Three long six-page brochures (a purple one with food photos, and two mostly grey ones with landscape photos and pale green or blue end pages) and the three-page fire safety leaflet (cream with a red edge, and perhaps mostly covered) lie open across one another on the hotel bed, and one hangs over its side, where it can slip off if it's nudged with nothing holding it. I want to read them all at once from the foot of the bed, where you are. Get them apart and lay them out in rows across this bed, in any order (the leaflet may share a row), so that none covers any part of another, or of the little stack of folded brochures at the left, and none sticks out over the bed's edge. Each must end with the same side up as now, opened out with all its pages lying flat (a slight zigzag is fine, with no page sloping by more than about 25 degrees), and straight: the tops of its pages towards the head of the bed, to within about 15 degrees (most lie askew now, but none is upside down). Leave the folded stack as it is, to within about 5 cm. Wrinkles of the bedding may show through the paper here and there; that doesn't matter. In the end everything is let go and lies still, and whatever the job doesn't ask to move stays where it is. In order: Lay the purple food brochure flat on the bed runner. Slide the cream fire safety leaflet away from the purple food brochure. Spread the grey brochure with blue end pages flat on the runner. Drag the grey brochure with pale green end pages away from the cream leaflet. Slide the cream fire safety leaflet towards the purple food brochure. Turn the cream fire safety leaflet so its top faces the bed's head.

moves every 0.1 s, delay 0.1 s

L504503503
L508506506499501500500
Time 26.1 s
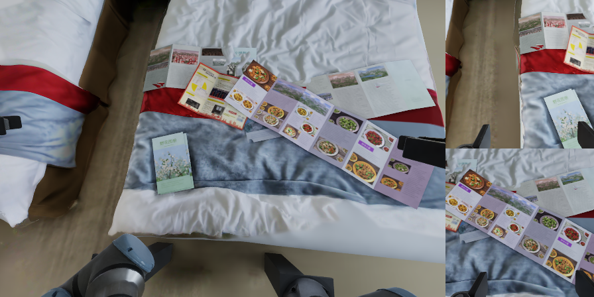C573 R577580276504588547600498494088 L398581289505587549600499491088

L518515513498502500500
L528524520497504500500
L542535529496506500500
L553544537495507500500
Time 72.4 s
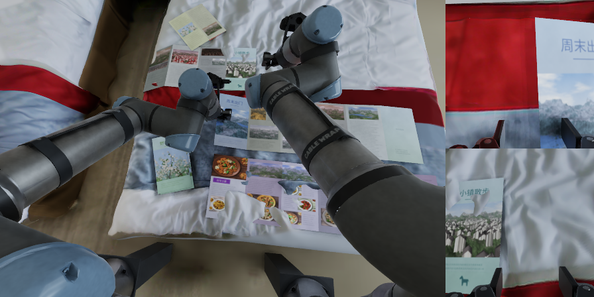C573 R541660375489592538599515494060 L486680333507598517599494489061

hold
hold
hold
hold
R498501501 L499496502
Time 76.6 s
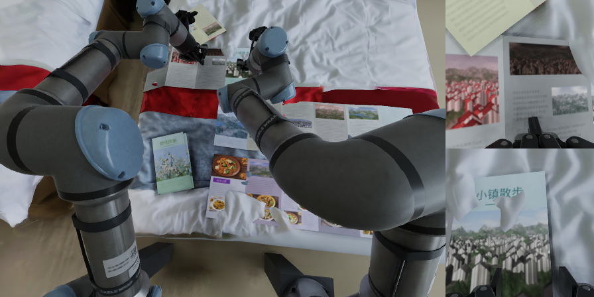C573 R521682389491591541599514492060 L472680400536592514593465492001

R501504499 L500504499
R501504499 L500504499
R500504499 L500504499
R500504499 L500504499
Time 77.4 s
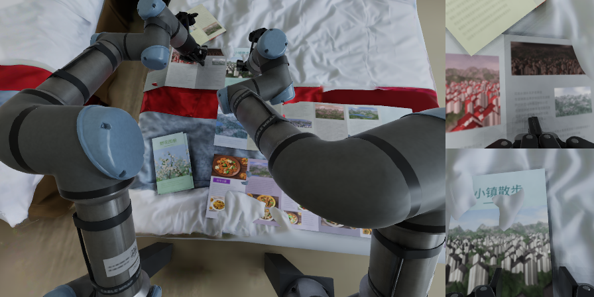C573 R521683389491591541599513492060 L472682400536592514593465492001

R501504499 L500503499
R501503499 L500504499
R501503499 L500504499
R501503499 L500504499
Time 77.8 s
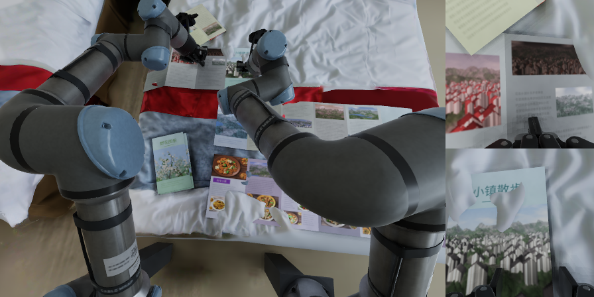C573 R521684389491591541599513492060 L472683400536592514593465492001

R501503499 L500503499
R501504500 L500503499
R501504499 L500503499
R500500500 L500500500
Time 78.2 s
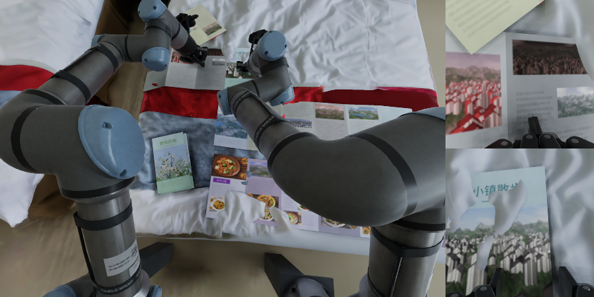C573 R521684389491591541599514492061 L472683400536592514593465492001

hold
hold
R500498499
R500497499
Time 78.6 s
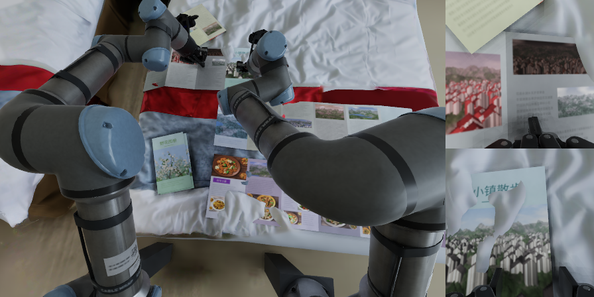C573 R521684389491591541599514492061 L472684400536592514593465492001

R500496499
R500495499
R500495499
R500494500
R500494500
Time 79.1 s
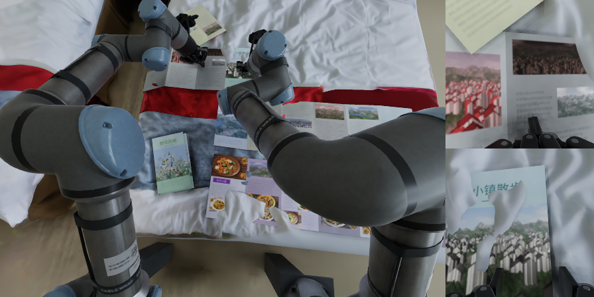C573 R521684388491591541599513492061 L472683400536592513593465492001

R500494501
R500494501
R500495501
R500496501 L500501500
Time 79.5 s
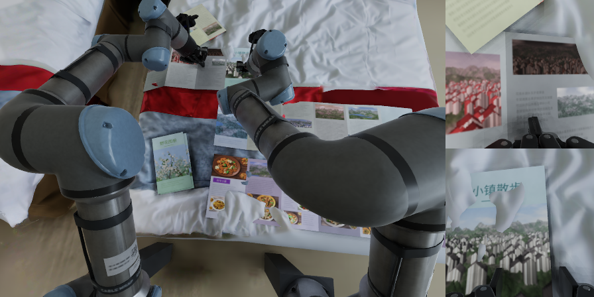C573 R521684388491591540599513492061 L472683400536592513593465492001

R500496501
R500496500
R500497500
hold
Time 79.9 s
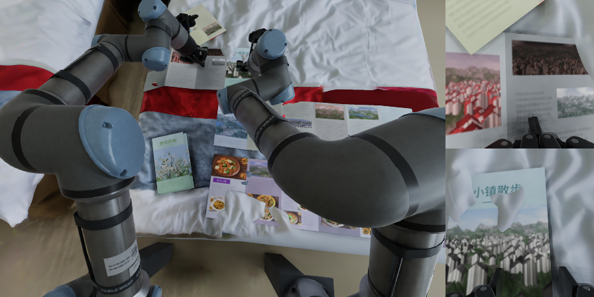C573 R521683389491591541599513492061 L472683400536592514593465492001

hold
hold
hold
R501507500 L500506500
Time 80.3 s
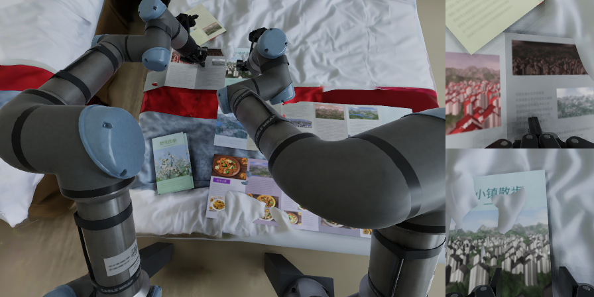C573 R521683389491591541599513492061 L472684400536592514593465492001

R501508500 L500507500
R499508500 L500507500
R498509500 L500507500
R497509500 L500505500
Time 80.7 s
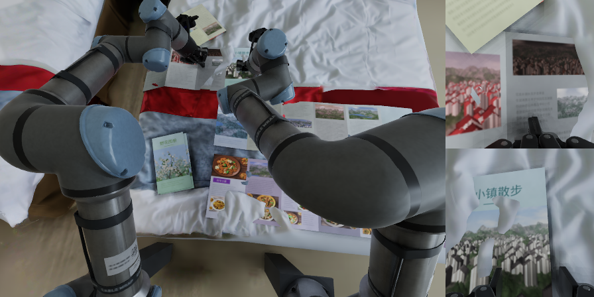C573 R521683389491591541599514492061 L472684400536592514593465492001

R496508500 L500504499
R495507500 L500503499
R495506500 L500503499
R495505500 L500503499
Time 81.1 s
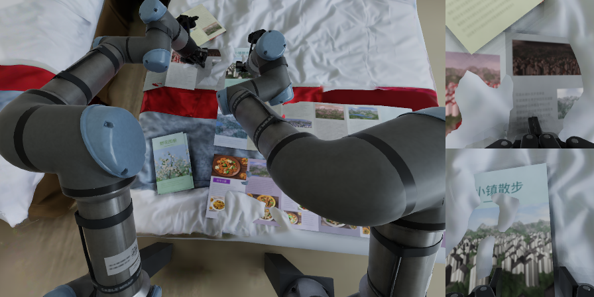C573 R520684389491591541599514492061 L472685400536592514593465492001

R495505500 L500502499
R495505500 L500502499
R495505500 L500502499
R495505500 L500502499
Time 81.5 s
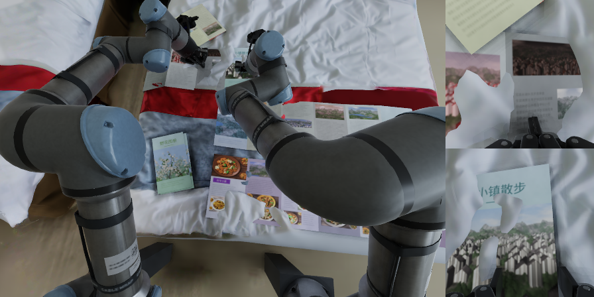C573 R520684389491591541599514492061 L472685400536592514593465492001

R495505499 L500502499
R495505499 L500502499
R496505499 L500502499
R497505499 L500502499
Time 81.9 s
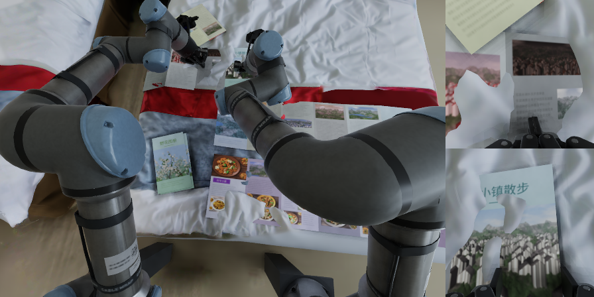C573 R519684389491591541599514492061 L472685400536592514593465492001

R498505499 L500502499
R498505499
R498505499
R498505499
R498505499
R498505499
R498505499
R498505499
R498504499 L500501499
R498504499
R496501499
R494498499498499501500
R492493499498499503500
R490488500499499505500
R489482500500500511500
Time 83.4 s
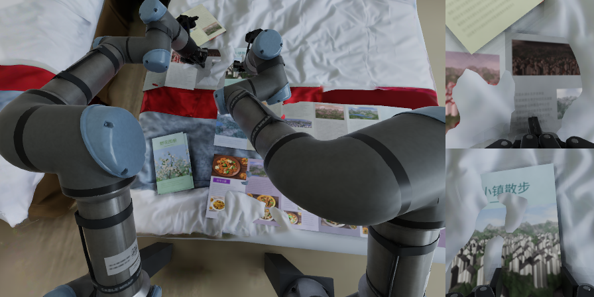C573 R518684389490591540599514492061 L472685400536592514593465492001

R489477502501500516500
R495478501502500529500
R502481500503500540500
R508490499504500548493 L500500499
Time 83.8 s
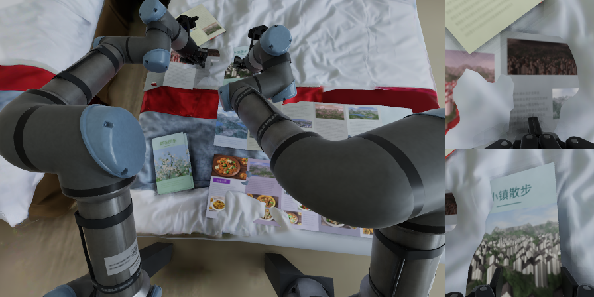C573 R516679389478589541596527492061 L472685400536592514593465492001

R513497498504500552493
R509504497503500541489
R501506497502499529489
R492504497501499517491
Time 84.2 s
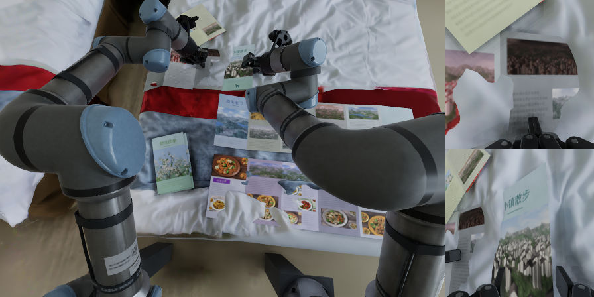C573 R518677389446572543578562494054 L472685400536592514593465492001

R485502499501500509492
R485493500502502504486
R488485500504503502487
R490479500507507500479
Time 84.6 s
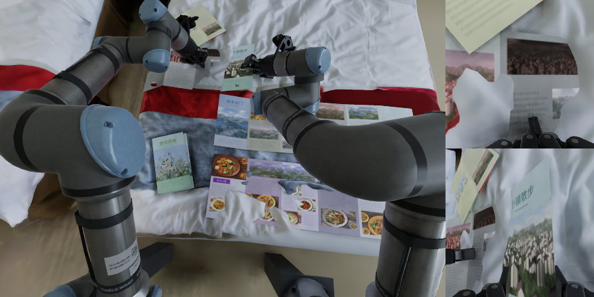C573 R515677389439565544571570494046 L472685400536592514593465492000

R493473499511511499480
R492470500514514499475
R491471499516516499476 L500499499
R490475500513513499474
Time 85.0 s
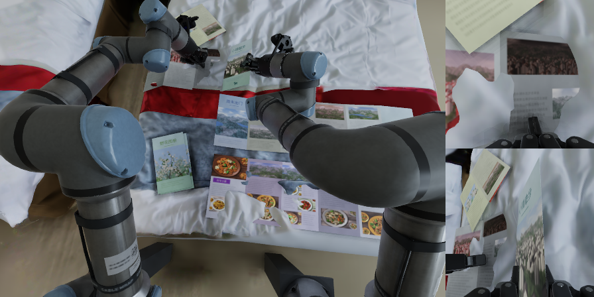C573 R513672389443562554571570494026 L472685400536592514593465492000

R490480500510510500475
R491486500506506500486
R493491500504503500488
R495494500
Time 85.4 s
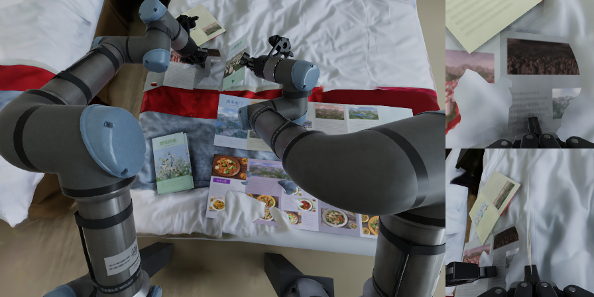C573 R511667389448557564571571494003 L472685400536592514593465492000

R497496500
R498497500
R498498500
R498498500
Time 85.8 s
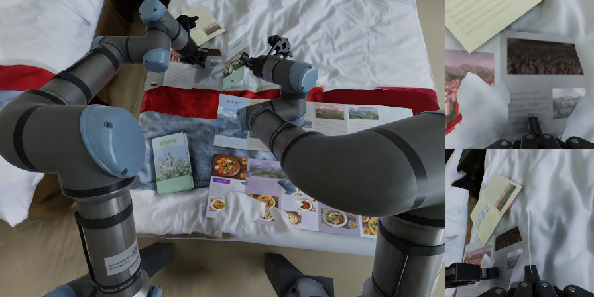C573 R511666389449556565571570495002 L472685400536592514593465492000

R498498500
R498498500 L500499500
R498498500
R498498500 L500494500
R498499500 L500488500
R503497500 L499477503500499501514
R507495500 L497466506501498501500
R520493499 L494455516501495503513
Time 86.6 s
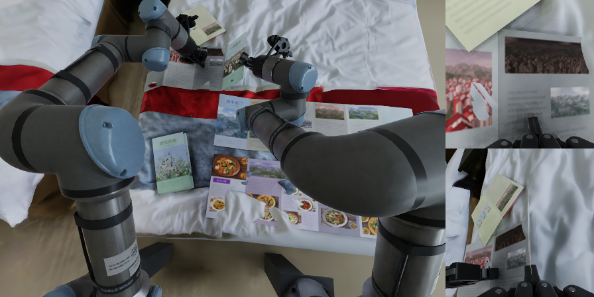C573 R510665389449556565571571495002 L472683400536592513593465493001

R531492498 L490449523502492504513
R548491496 L485450534502487506522
R561491495 L481453543502484507516
R574493494 L478459550502481508532
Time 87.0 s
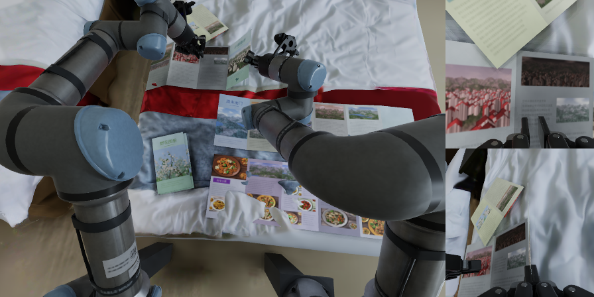C573 R517663388449555566571571495002 L470672405532593516595468498014

R582496493 L476467554502480509533
R587498492 L477473551502481509534
R590500492 L479477547502483508526
R591500492 L483483537502486506521
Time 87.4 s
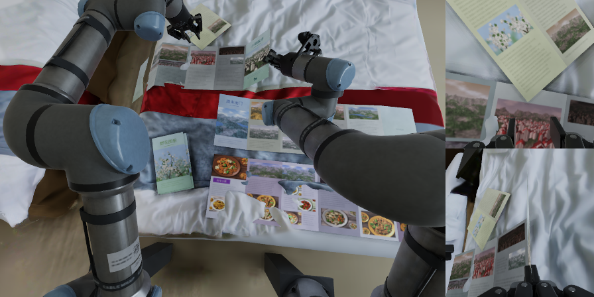C573 R535661387449555566571571495002 L464664417522595522596475513043

R592501491 L487487528501489505514
R592500492 L492491518501493503508
R593500492 L495495510501496502500
R593500492499501500498 L498497505
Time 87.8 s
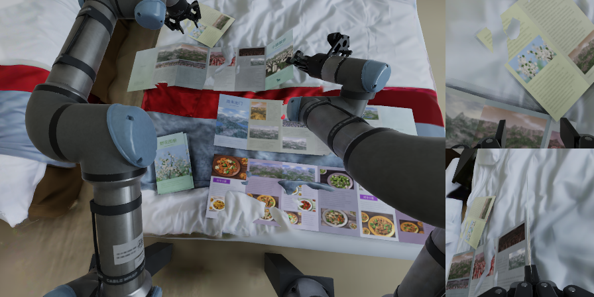C573 R557661385449556565571571495002 L461660424516596525595479522060

R593502492 L499498503
R593504492 L500499502
R592504492
R592504492
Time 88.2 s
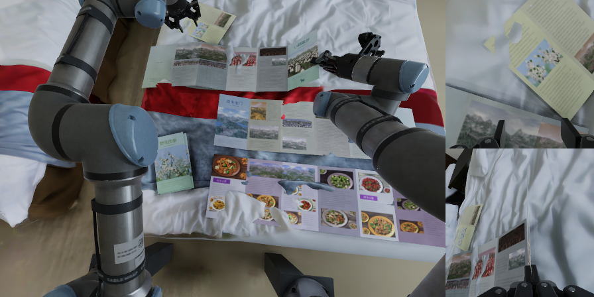C573 R579661383449556566571571495002 L460660425515596526595479523060

R592504491
R593503491
R593503491
R593503491
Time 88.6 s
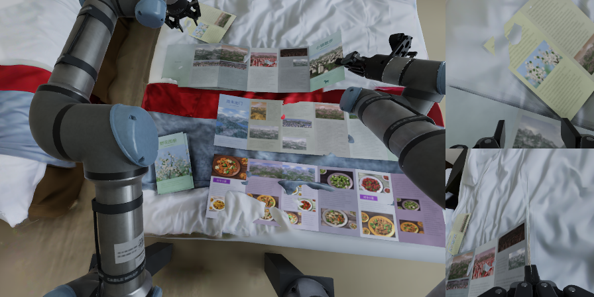C573 R601661382449556566571571494002 L461660426515595526595479523060

R593504491
R592504491
R592504491
R592504491
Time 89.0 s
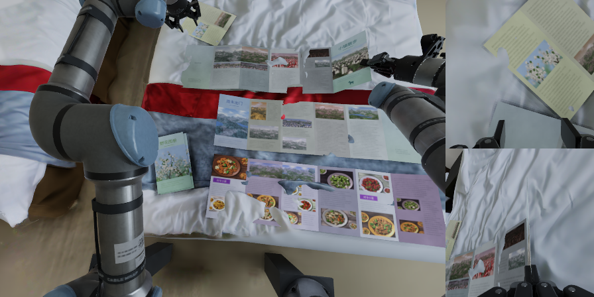C573 R623661380449556566571570494002 L461660426515595526595479523060

R593504491
R593504491
R593504491
R591504491
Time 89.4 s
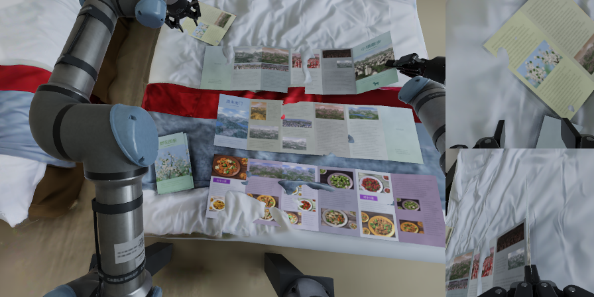C573 R645661378449556566571570494002 L461660426515595526595479523060

R589504491
R579504492
R570504492
R555504493
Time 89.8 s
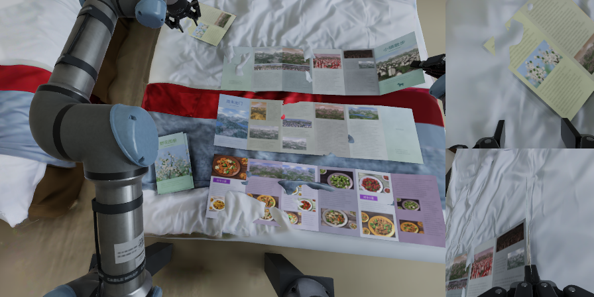C573 R666661376449556566571570494002 L461660426515596526595479523060

R542504494
R527504496
R516504497
R509504498
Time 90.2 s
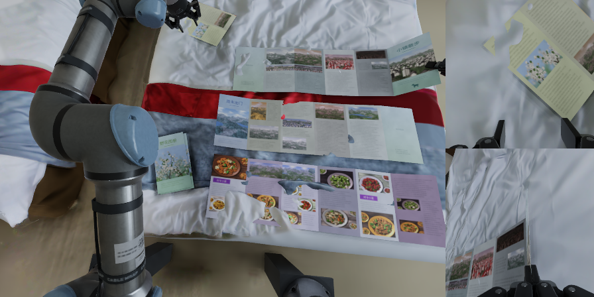C573 R677660375449556566571570494002 L461660426515596526595479523060

R505504499
R503505499
R502505499
R501504499
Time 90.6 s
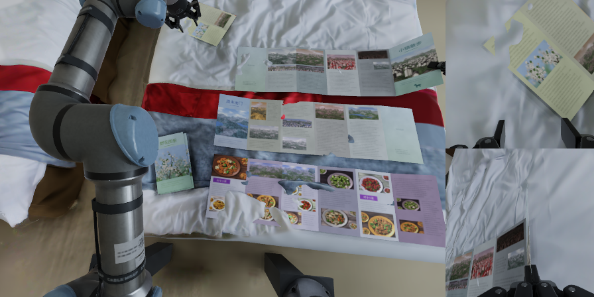C573 R679661375449556566571570494002 L461660426515596526595479523060

R501503499
hold
hold
hold
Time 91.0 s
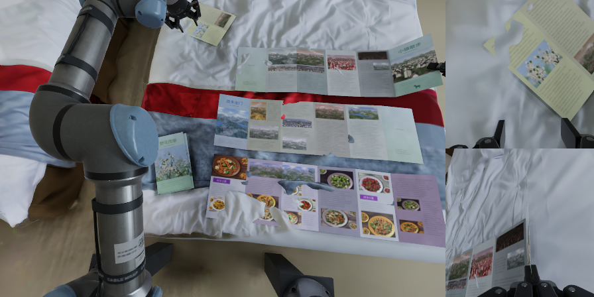C573 R679662375449556565570571494002 L461660426515596526595479523060

hold
hold
R502505500501500500514
R506511499501500499510
R515520499500500491527
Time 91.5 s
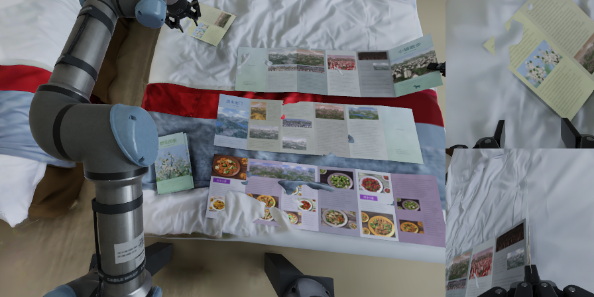C573 R679662375449556565570571494002 L461660426515596526595479523060

R523527498499500483527
R529531499498501473532
R532534499498500467532
R531533499497500462530
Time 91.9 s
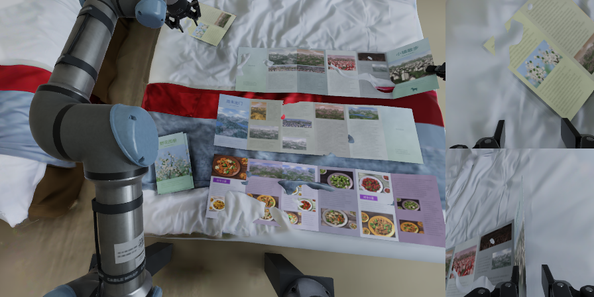C573 R684668374457562565578562493028 L461660426515596526595479523060

R529528500497500458527
R525523500497500458517
R520520501497500459515
R514513501498500467505
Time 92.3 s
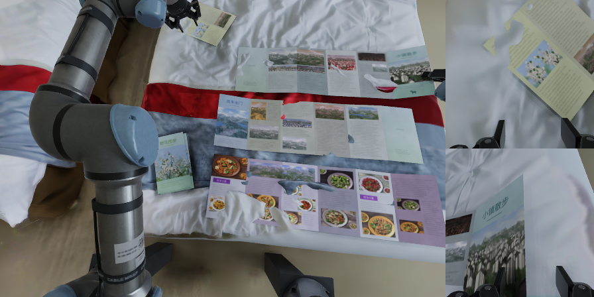C573 R691677374479575563594533492056 L461660426515595526595479523060

R509508501498500474500
R505503500499500483500
R503500500500500489500
R501498500500500494500
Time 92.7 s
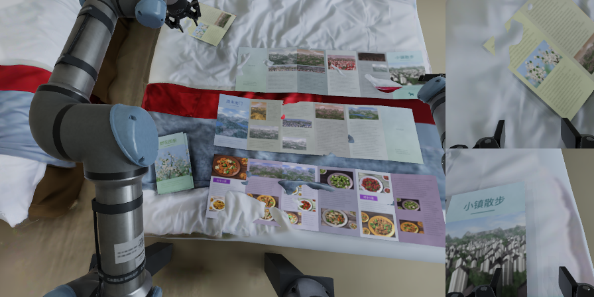C573 R694680374497579562599510492060 L461660426515595526595479523060

R500497501500500497500
R500497501
R500496501
R500497501
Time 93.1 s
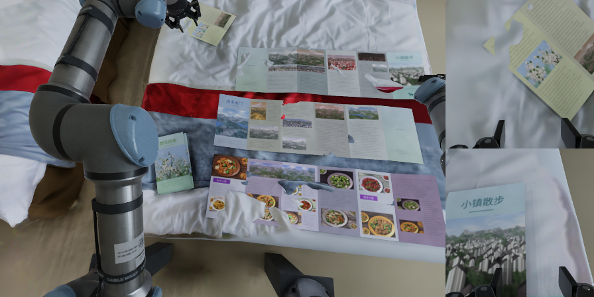C573 R694681374500579562599506492060 L461660426515595526595479523060

R500497501
hold
hold
hold
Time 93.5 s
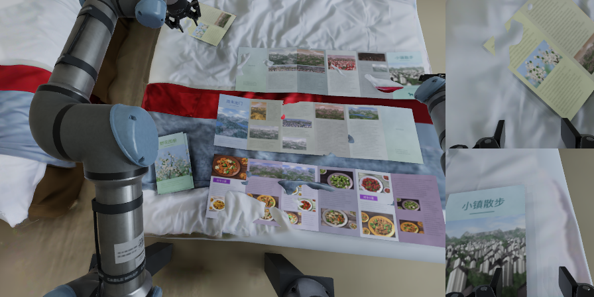C573 R694680374500579562600506492060 L461660426515595526595479523060

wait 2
R497495500 L499500501
R494491501 L498501502501501501500
R484482504 L495502505503504501495
R474477506500501500500 L492504508506506502495
R457473511500502500500 L488507513509509502488
